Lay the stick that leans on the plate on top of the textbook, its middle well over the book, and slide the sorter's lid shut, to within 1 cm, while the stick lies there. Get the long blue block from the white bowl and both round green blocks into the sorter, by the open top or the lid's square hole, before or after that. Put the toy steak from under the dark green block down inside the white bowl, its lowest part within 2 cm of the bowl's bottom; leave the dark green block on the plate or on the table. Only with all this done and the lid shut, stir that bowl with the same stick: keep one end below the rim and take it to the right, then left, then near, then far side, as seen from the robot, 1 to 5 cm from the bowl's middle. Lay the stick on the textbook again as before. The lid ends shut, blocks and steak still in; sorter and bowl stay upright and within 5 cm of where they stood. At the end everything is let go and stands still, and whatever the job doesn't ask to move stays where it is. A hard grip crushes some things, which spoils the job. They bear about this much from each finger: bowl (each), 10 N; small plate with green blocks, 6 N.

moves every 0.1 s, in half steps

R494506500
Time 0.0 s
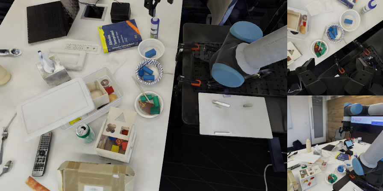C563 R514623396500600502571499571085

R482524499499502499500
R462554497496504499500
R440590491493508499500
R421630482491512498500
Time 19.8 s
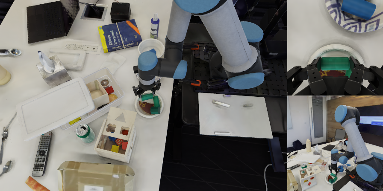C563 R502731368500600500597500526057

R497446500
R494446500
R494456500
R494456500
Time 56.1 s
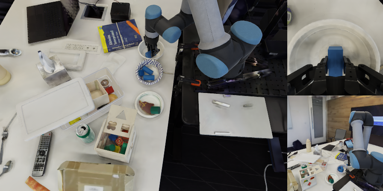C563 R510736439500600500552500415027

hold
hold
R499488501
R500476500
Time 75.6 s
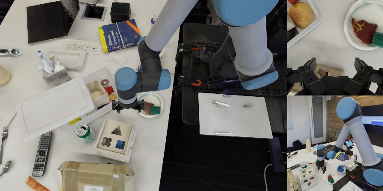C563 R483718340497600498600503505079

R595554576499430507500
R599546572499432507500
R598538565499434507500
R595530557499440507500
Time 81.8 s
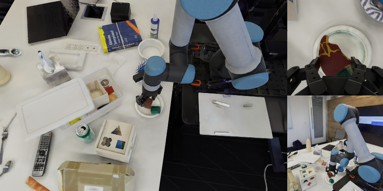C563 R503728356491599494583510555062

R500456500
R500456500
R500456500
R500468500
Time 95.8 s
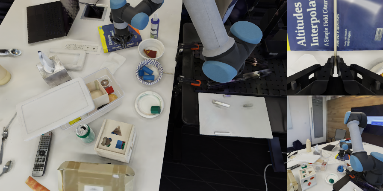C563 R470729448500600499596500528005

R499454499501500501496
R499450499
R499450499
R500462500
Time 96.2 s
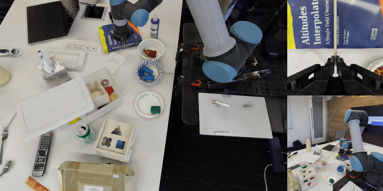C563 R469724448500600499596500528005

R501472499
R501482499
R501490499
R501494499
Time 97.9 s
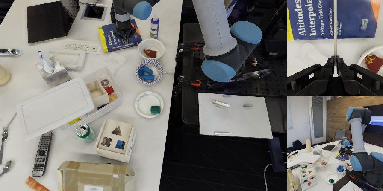C563 R474718445502600491597500525005

R609406416436524490496
R614388401430528490496
R615374389426534492496
R611362382425538493496
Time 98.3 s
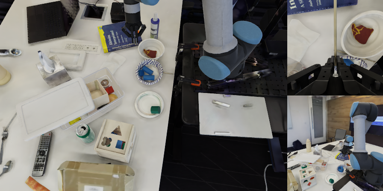C563 R489704432504592462599501514005

R599356379425540496496
R585356383429542498496
R570362391435540500496
R555374404443538500496
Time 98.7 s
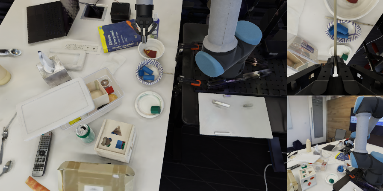C563 R500687418497577436600501497005

R542394422453532501496
R529422445466524502496
R518450465477516501496
R509470481487510502496
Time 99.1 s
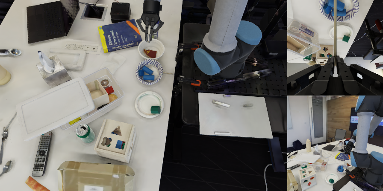C563 R504677410489566426599500486005

R505484491493506502496
R501492496
hold
hold
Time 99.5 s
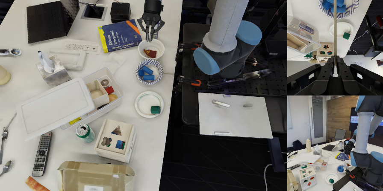C563 R504675409488564424599500484005

hold
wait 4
R500514503
R500524506
R500536508
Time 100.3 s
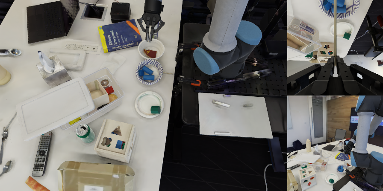C563 R504676410487564424599501484005

R500544508
R500548508
R502550507
R502552507
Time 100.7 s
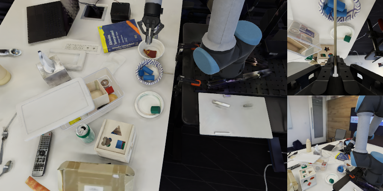C563 R504681411487564424599501484005

R502546507
R502544510
R503544514
R504540520
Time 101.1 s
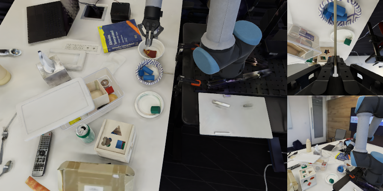C563 R504686412487564424599501484005

R505540527
R504538531
R504534534
R501524517
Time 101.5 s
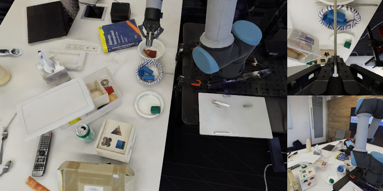C563 R505691415487564424599500484005

R500516497
R498510479
R497506465
R497504456
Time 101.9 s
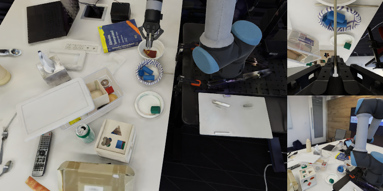C563 R505692414487564424599500484005

R495502452
R495500449
R495500452
R495500452
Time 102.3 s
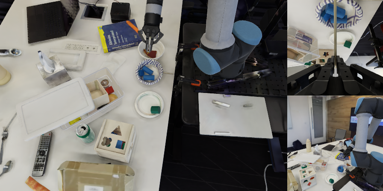C563 R504692408487564424599500484005

R495500452
R496500451
R496500451
R507500466
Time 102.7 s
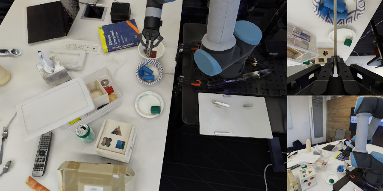C563 R504692402487564424599500484005

R517500478
R528500493
R536500503
R537500512
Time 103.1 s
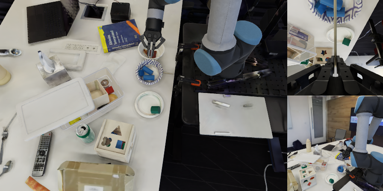C563 R507692401487564424599500484005

R536500520
R532500527
R528500531
R526500534
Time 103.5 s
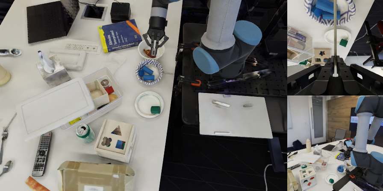C563 R511692403487564424599500484005

R523500537
R503500532
R486500525
R470500518
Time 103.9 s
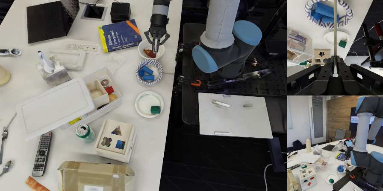C563 R512692407487564424599501484005

R459500512
R454500509
R451502506
R449502505
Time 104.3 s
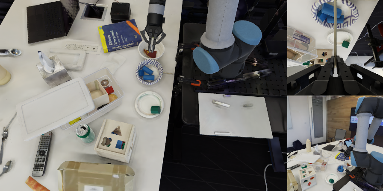C563 R508692408487564424599500484005

R451502504
R451502504
R449502505
R449502505
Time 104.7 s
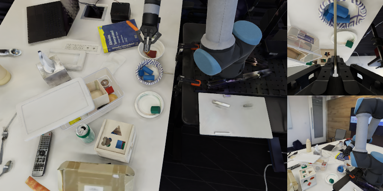C563 R501692409487564424599500484005

R449502505
R465490503
R480478501
R494468500
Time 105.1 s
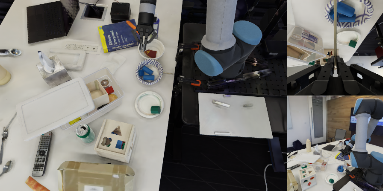C563 R497692409487564424599500484005

R504460498
R508456500
R513454501
R514452502
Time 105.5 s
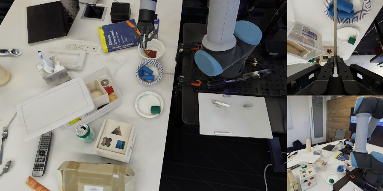C563 R498686408487564424599500484005

R513456504
R513454504
R513454504
R514454502
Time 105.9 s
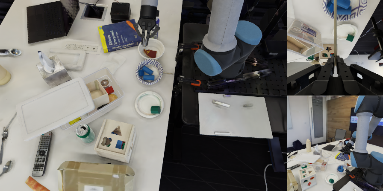C563 R500681408487564424599500484005

R514454502
R511466502
R506476503
R503486503
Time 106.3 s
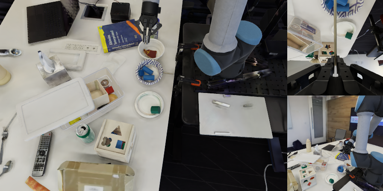C563 R501677408487564424599500484005

R502492504
R499496504
R499496504
R499498504
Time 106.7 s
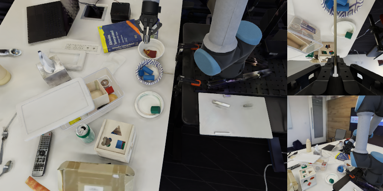C563 R501676408487564424599500484005

hold
hold
hold
R499506504503498500496
R495520512508494500496
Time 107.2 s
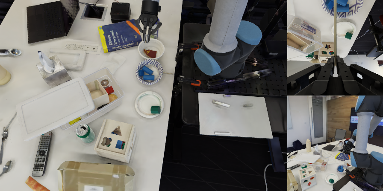C563 R501676409487564424599500484005

R488540527517488499496
R479566546528480499496
R468592565538472500496
R454614583551466501496
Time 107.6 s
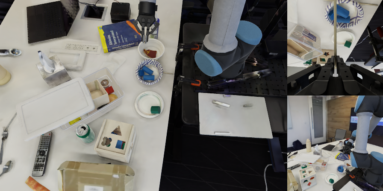C563 R500681413492570429599502490005

R439630599558462502496
R426640611567460501496
R410644619572462504496
R401640621574464505496
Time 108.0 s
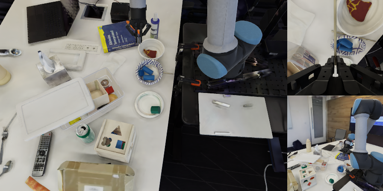C563 R491699427502588452600503508005

R393632617574466508496
R392618607571470508496
R394602593567474510496
R403586577558480510496
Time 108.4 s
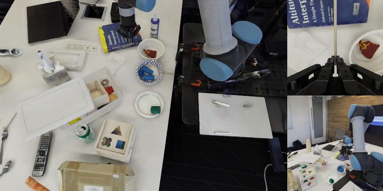C563 R478713441503598481598502522005

R419568559549484509496
R439550540534488507496
R461534522521492503496
R478522509513496501496
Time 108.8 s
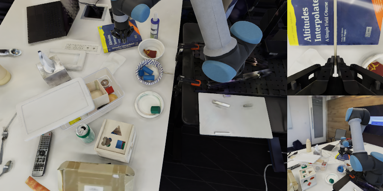C563 R470719448500600498596501528005

R490514502506498500496
R496510499
R498508496
R501508496
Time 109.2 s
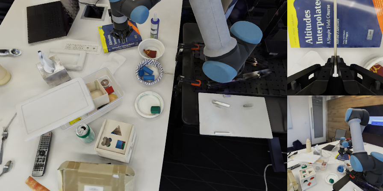C563 R469720448500600500596500528005

R501506496
R501504496
R500502497
R501502499
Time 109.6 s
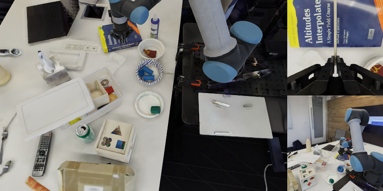C563 R469720448500600500596500528005

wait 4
R500510500
R500520500
R500530500
R501536501
R501540501
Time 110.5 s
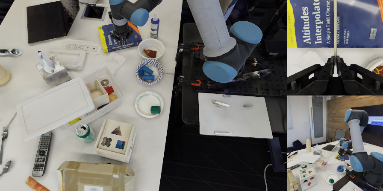C563 R469723448500600500596500528005

R500540500
R500536500
R499530501
R499520501500500500519
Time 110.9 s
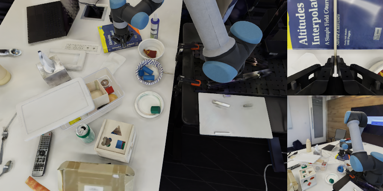C563 R470728447500600500596500528005

R499512501501500501519
R499506501501500501519
R497502503501500501519
R499502501500500500513
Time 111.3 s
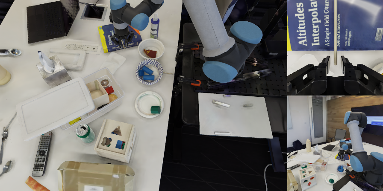C563 R469729448500600500596500528024

hold
hold
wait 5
R500488500
R500476500
